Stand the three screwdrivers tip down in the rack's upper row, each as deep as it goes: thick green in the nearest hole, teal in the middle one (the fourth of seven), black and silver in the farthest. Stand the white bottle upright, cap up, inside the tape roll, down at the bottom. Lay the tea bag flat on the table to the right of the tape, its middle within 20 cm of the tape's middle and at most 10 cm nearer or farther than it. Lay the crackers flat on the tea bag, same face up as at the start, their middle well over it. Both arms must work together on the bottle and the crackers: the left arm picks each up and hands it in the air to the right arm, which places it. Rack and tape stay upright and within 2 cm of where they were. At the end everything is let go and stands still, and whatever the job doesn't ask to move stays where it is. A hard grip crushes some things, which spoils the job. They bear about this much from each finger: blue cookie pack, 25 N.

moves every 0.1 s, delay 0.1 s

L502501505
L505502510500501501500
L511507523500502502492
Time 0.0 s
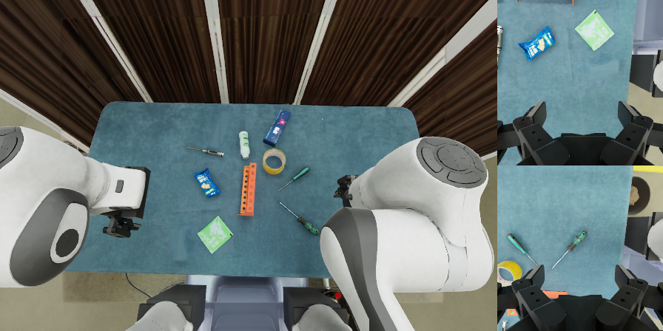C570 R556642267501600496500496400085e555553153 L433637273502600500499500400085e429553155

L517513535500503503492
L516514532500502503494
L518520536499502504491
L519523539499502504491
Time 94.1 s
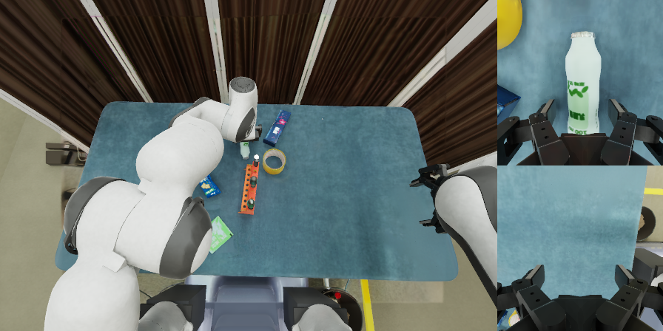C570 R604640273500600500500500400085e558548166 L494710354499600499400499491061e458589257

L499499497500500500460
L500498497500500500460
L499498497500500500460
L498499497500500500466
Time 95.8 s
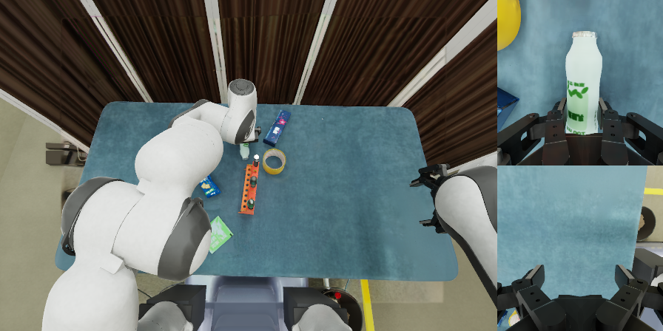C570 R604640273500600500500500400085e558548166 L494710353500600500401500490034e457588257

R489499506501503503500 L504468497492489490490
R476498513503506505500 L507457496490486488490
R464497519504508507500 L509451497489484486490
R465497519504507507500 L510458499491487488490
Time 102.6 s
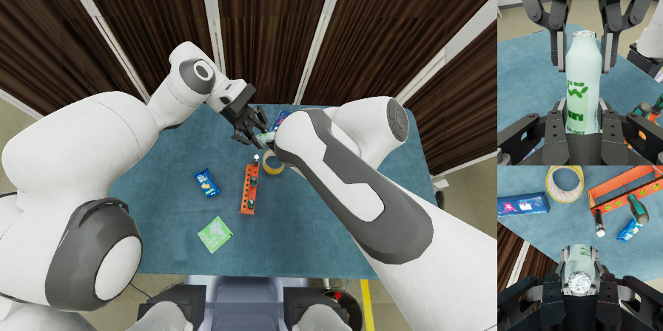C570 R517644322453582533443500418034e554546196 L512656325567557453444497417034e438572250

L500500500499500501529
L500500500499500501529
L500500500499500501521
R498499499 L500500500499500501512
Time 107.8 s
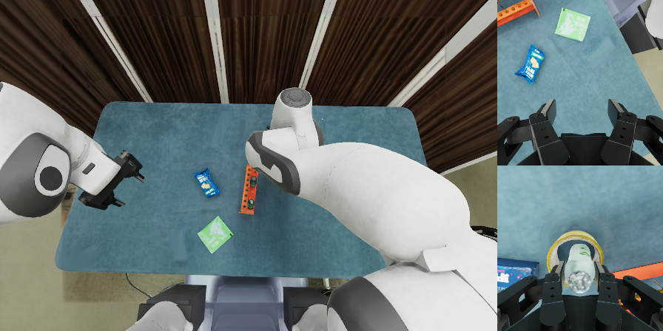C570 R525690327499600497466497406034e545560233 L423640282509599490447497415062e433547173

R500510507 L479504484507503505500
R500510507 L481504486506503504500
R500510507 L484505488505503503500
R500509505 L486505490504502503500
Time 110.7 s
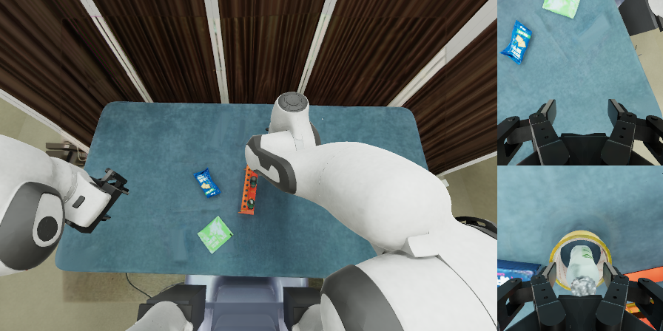C570 R525694328500600500465499406058e544562235 L416643275499600502451501413062e438551160

R500474499 L535531513500482499500
R501469496 L537536514501480498500
R501471493 L529529511500485498500
R506467487 L529531510500485498500
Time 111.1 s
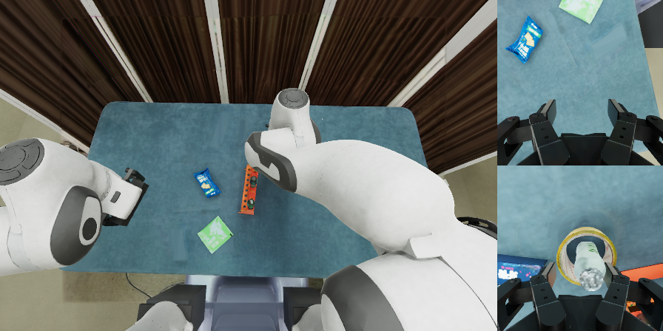C570 R525691331499600501465501406058e544562235 L424651278497600503465502406062e439550163

R510465484 L529534511500483498500
R514462481 L533539512501481498500
R512467481 L528532509500485498500
R519470474 L529535509500484498500
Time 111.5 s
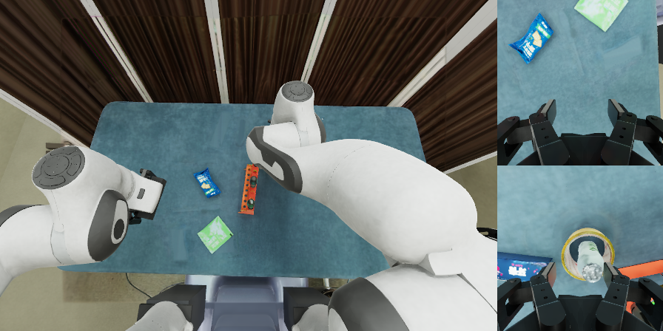C570 R526685331500600502464501407058e545560232 L430660280497600505478504402062e439549169

R526473467497498500500 L529537510500482498500
R534475461497498500500 L532541511501480498500
R529478465497498500500 L527534509500485498500
R531477462497497501500 L526536509499484497500
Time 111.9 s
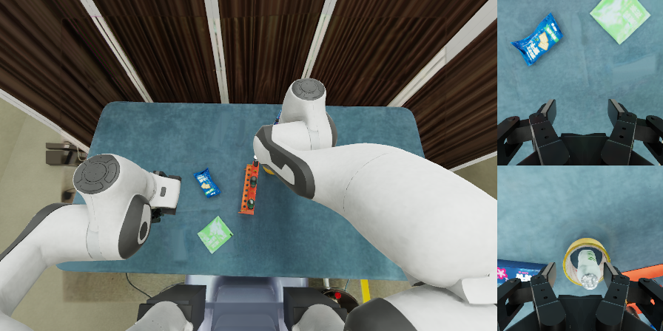C570 R532681328500600502463502407058e547556227 L436669282496600507493506400062e439547177

R533477460497497501500 L526539510500483497500
R538476456497497501500 L528544511500480497500
R530479460498497501500 L523537508500484497500
R531477459498497501500 L523539508499484498500
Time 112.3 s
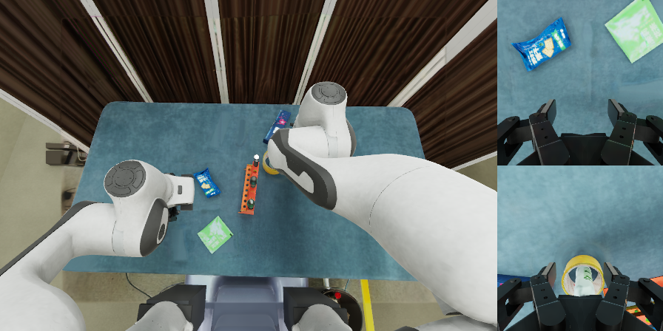C570 R542678322501600501462502407058e551553221 L442679284496600508507508401062e439546187

R531475458498496501500 L523541510500483498500
R535473456498496501500 L526545512500481498500
R528476461498496501500 L523537510500485497500
R529475460498497501500 L524536511499486496500
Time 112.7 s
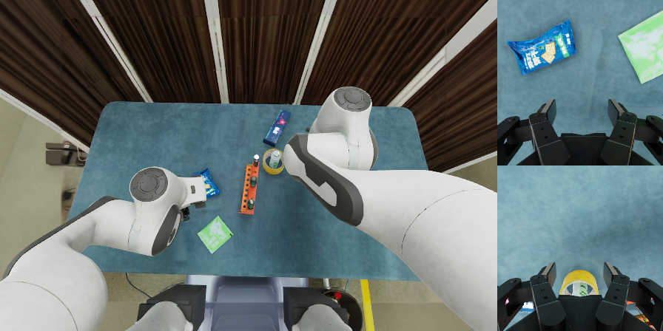C570 R551674316501600502463502407058e554550214 L447689285494599509521511403062e438546199

R530474459497497501500 L523534513500486496500
R533473456497497502500 L524535515500484496500
R526477462498497502500 L521529513500487496500
R527476461498496502500 L517525512499489496500
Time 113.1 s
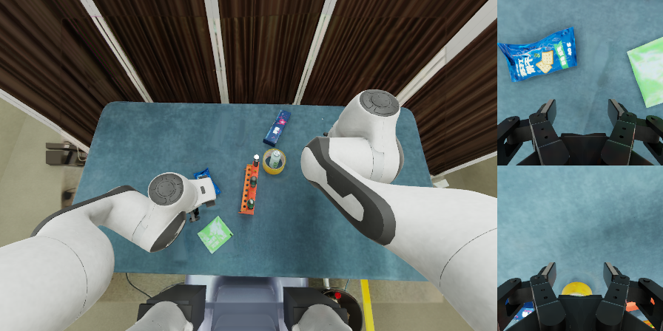C570 R561669310501600501462502407058e556548206 L451697286493599511532512406062e434548211

R527475459498496502500 L513521511499491496500
R531473457498496501500 L512518511499491497500
R524477462498497502500 L511514510499493498500
R524476461498497502500 L510511509499495498500
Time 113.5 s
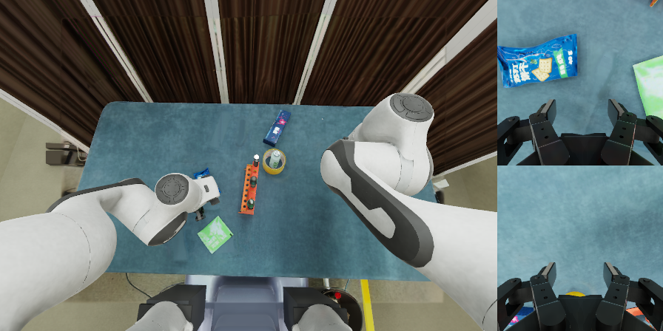C570 R570664304501600501463502407058e559546198 L453702287495599510538512408062e431550218

R525476459498496502500 L508508508499496499500
R529474457498496502500 L507506508499496499500
R522478462498496502500 L506505507499496499500
R523478462498497502500 L505505507499497499500
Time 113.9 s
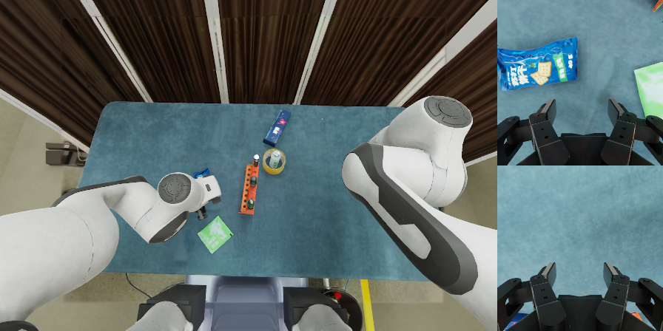C570 R579659298502600501462501407058e560546191 L454703288495599510540511409062e431551221

R523477461498496502500 L504505506
R527476458498496502500 L503505504
R520480463499496502500 L501504502
R521480462499497502500
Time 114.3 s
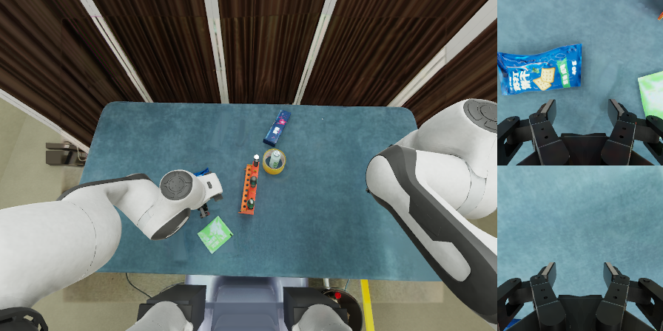C570 R589653292502600500462501407058e561546184 L456704290496599510542510410062e431552223

R522480460499496502500
R526478458498496502500 L498498499
R519482463499496503500 L498497499
R520482463499496503500 L498497498
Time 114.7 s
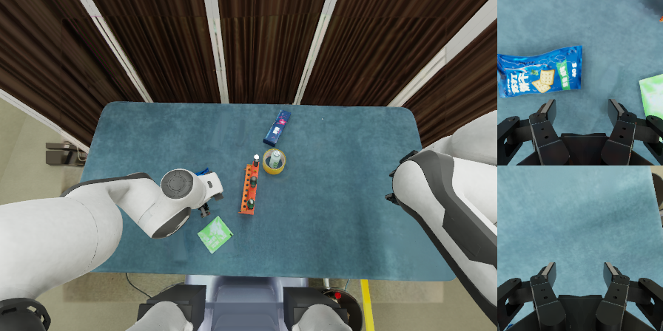C570 R598649286502600501462501407058e562546178 L456705290497600509542510410062e430553224

R521482462499496503500 L498497499
R525481460499496502500 L499497499
R518484465499496502500 L499497499
R520483465499496502500 L499497499
